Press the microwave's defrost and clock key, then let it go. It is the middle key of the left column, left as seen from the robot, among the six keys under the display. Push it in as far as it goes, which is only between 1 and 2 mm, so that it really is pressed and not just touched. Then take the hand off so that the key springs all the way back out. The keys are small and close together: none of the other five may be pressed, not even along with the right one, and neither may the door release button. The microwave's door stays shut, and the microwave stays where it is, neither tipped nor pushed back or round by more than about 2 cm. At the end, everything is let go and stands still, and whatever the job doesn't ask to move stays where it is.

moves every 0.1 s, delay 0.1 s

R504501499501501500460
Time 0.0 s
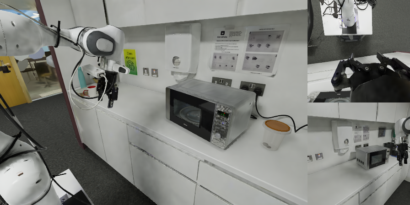C524 R438577413474596488429490569088e381512329

R507502498503503500460
R518504495507507499460
R527507493511510499460
R536509489516514498460
R540509487519516498460
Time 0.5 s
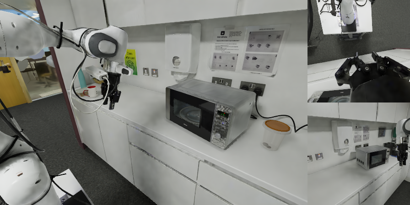C524 R443579412475597494433487573051e381512328

R542510485521517498460
R542510485522517498464
R542510487522517497473
R542510488522517497483
R542510489521517497493
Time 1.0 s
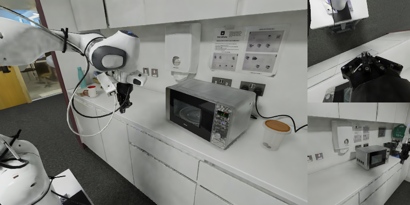C524 R461583407479595522450470581003e378514323

R543510489521517497500
R544510490521517497500
R545510490521517497500
R545510490521517497500
R546511491521518497500
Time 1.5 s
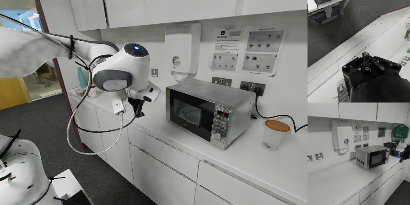C524 R477587404489588546466453581000e377514320

R548511492520518497500
R549513492519518497500
R551513493519517497500
R552514495519517497500
R553514496519517497500
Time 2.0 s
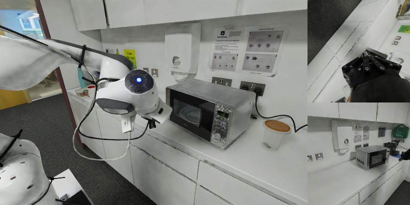C524 R496590400508571570484432571000e382514320

R553515497518517497500
R554515498518517497500
R555514498517517496500
R558513499517518496500
R560512499516518496500
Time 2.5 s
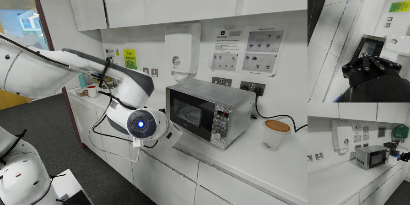C524 R513595398526550582496415553000e392513323

R562513500516518496500
R562513502516517496500
R562513504516516496500
R563513505516517496500
R563513507516517496500
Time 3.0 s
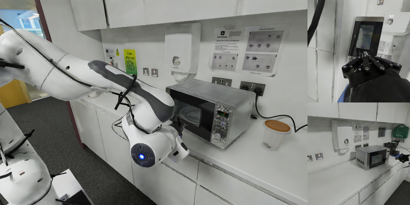C524 R532599397548529583504405531000e405513335

R562514508516517496500
R562514510517517496500
R561515510517517496500
R557515513511511497500
R552515514505506497500
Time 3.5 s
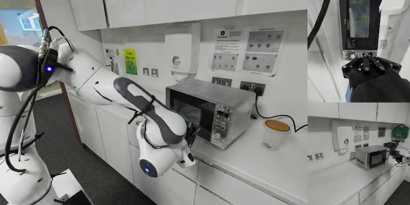C524 R551603400567509574506400507000e419518352

R546511512502502498500
R541507510
R532504507
R525502505
R518501503
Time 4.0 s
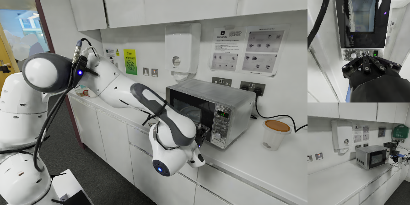C524 R563607404569507572504400506000e428525362

R513499502
R510498501
R509497500
R508497500
R508497500
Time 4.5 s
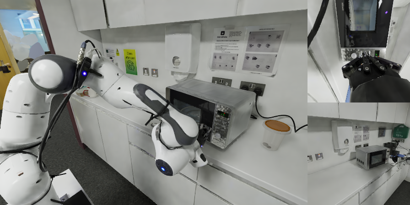C524 R565607405569507572504400506000e430527364

R507499500
R505500500
R502500500
hold
hold
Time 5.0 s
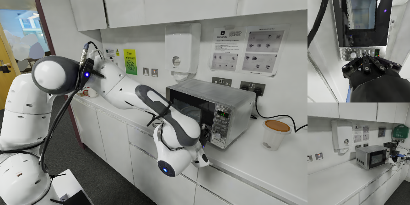C524 R567607405569505572504400504000e431528364

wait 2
R501499502
R503499504
R504499505
R506500506
R508501506
R508502506
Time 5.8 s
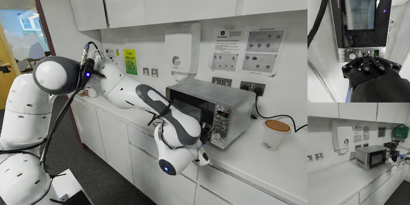C524 R568606406569504572503400503000e431528365

R509502506
R509503506
R509503505
R509503505
R510503505
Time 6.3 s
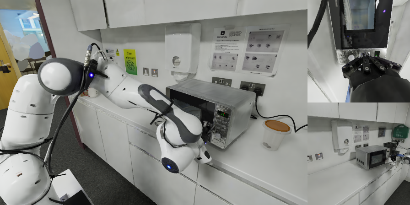C524 R570606409568504573503400502000e433529366

R509503504
R510504504498502501500
R511504504498502501500
R510504504498502502500
R508504502497502502500
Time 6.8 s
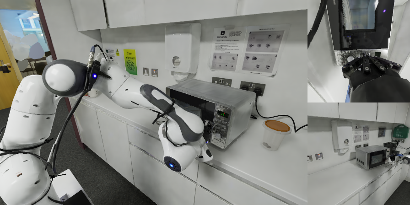C524 R572606411568503573502400502000e434531367

R506504500497502502500
R505503499498502501500
R504503499498502501500
R505503500498502501500
R506503501
